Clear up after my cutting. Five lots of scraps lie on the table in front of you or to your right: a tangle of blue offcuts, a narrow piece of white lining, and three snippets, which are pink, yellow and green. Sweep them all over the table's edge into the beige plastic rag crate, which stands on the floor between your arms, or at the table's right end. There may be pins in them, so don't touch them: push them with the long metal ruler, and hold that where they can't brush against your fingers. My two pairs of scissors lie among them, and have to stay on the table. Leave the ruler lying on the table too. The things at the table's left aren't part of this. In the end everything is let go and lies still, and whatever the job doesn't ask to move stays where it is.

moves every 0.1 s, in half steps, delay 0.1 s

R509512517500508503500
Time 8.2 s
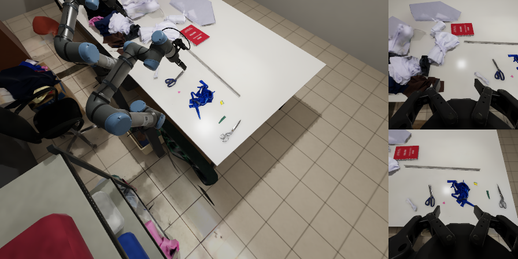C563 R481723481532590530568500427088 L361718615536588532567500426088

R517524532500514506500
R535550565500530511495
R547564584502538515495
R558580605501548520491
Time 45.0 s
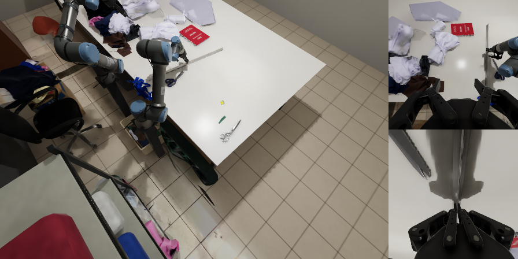C563 R485821595528594519444500583004 L361718615536588532567500426088

R447496478
R447496478500494500497
R450496478
R452496478500496500497
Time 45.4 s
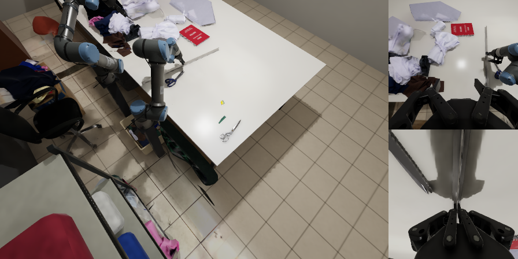C563 R475821591528594520442500581004 L361718615536588532567500426088

R471496487
R487496496
R499496501
R499496501
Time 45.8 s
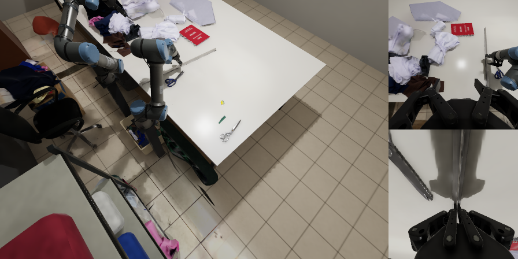C563 R471821589528594520441500581004 L361718615536588532567500426088

R499496501
R499496501
R500496500
R500496500
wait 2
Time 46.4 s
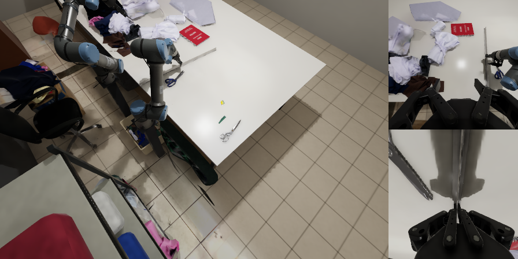C563 R471821589528594520441500581004 L361718615536588532567500426088

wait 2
R500474500
R500448500
R532444462
R562462424
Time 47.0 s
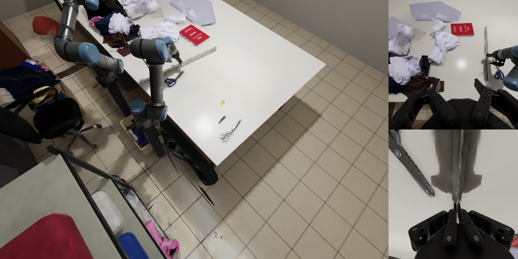C563 R471817589528594520441500581004 L361718615536588532567500426088

R590486387
R592494383
R596500376
R593500376500502500497
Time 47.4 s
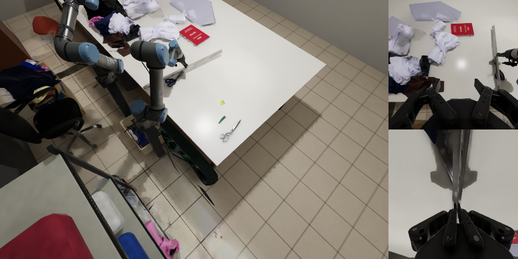C563 R486812569528594520441500581004 L361718615536588532567500426088

R593500376
R590500376
R587500373
R584500371
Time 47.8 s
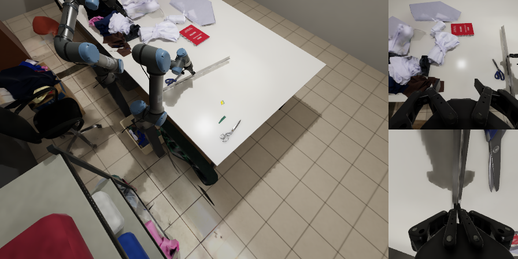C563 R503812546528594520442500581004 L361718615536588532567500426088

R581500368500502500497
R580500367
R575500365
R572500363
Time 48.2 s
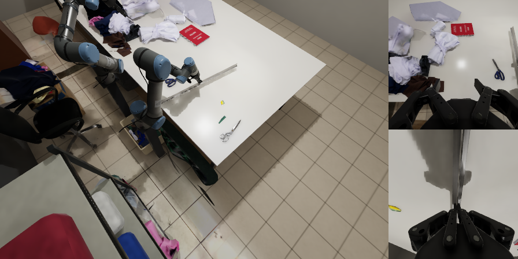C563 R518812522528594520442500582004 L361718615536588532567500426088

R564500360500502500497
R561500358
R552500355
R547500352
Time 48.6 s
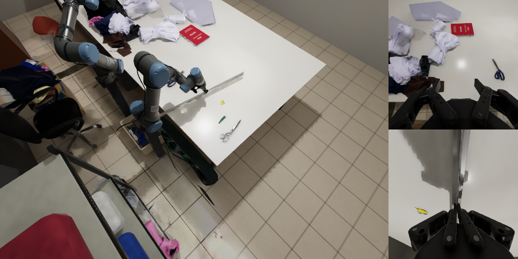C563 R530812496528594519443500582004 L361718615536588532567500426088

R532502350
R527500348500502500497
R511500347
R503500347
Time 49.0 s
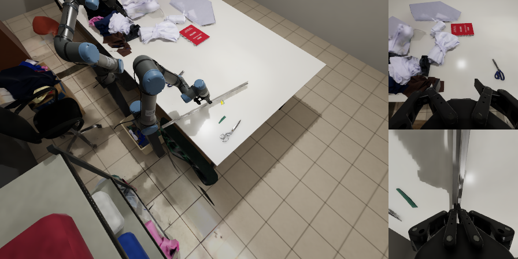C563 R536812472528594519443500582004 L361718615536588532567500426088

R483502348
R474500348501502501497
R457500352
R450500353
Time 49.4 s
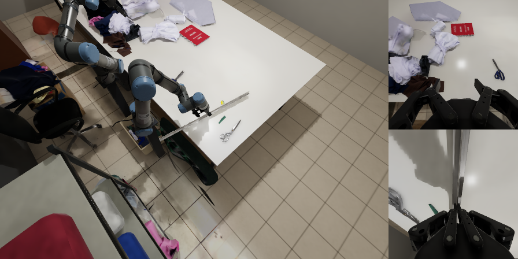C563 R534812443529594519444500583004 L361718615536588532567500426088

R438502358
R435500361
R425500366500502500497
R423500366
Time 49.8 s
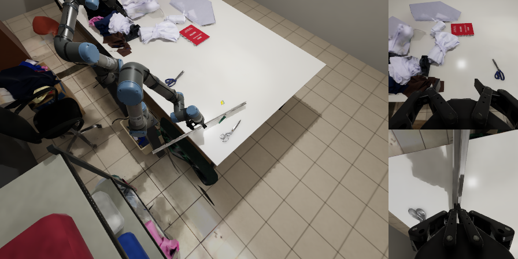C563 R522812414528594519445500583004 L361718615536588532567500426088

R418502370
R421502373
R437500401
R450500424
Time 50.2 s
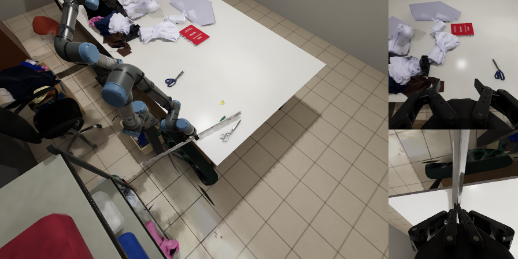C563 R508812390529594519446500584004 L361718615536588532567500426088

R475500466
R490500485
hold
hold
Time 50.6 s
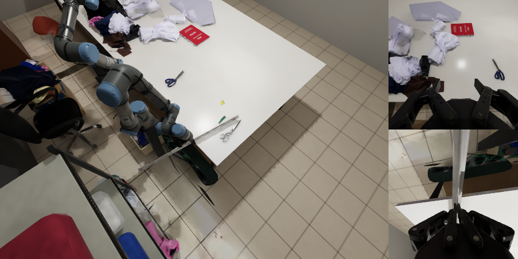C563 R503812383529594519445500584004 L361718615536588532567500426088

hold
R500522500499502501497
R500544500497502503497
R497552500497502506497
R499542501
R496522510499498504497
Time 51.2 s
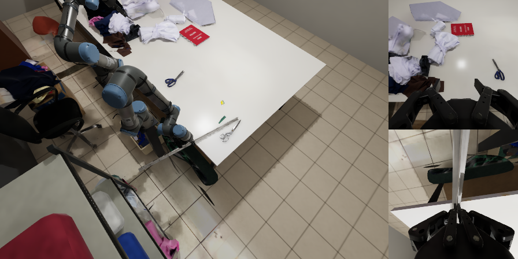C563 R503817383527595517446500584004 L361718615536588532567500426088

R495512520
R489502541497492503497
R487502556499490501497
R484500567499488501497
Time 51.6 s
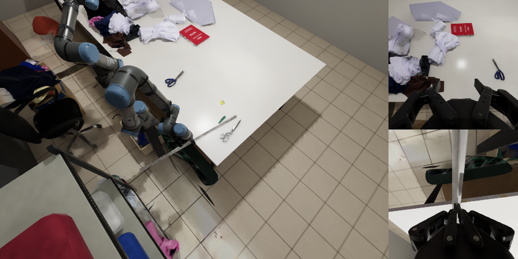C563 R502820388525595517444500583004 L361718615536588532567500426088

R483500566499490501497
R481500564497490503497
R481500562497488503497
R478502559497488503497
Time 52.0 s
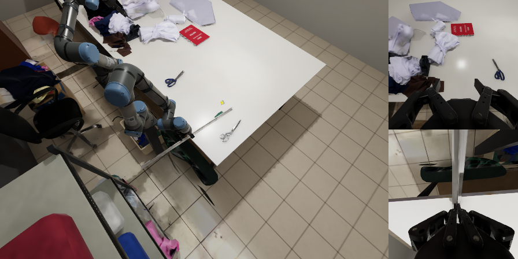C563 R499820400522596518438500579004 L361718615536588532567500426088

R474500558497488503497
R471500552497488503497
R468500549497486503497
R463502542497486503497
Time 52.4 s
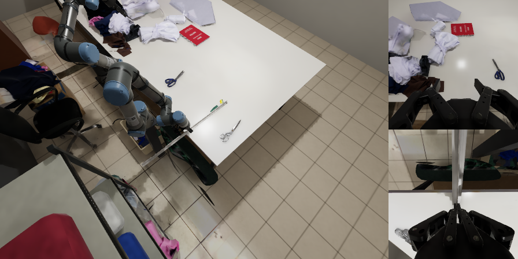C563 R494820410519597518432500573004 L361718615536588532567500426088

R459502538497486503497
R457500531497486503497
R456500530497486503497
R454500526497484503497
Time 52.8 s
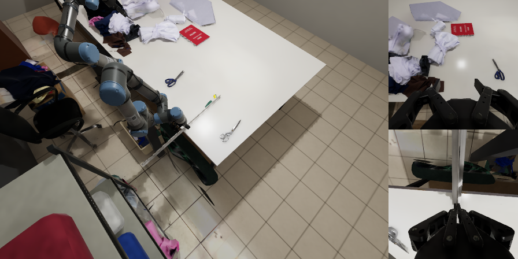C563 R487820417516597518426500567004 L361718615536588532567500426088

R454502523499484501497
R454502520499484501497
R456502522496486502497
R456500522496484502497
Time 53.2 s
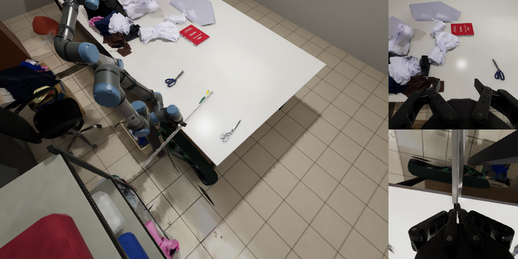C563 R478820422513597518419500559004 L361718615536588532567500426088

R457500520496484502497
R457500514497482503497
R457500512497482503497
R457500499497482503497
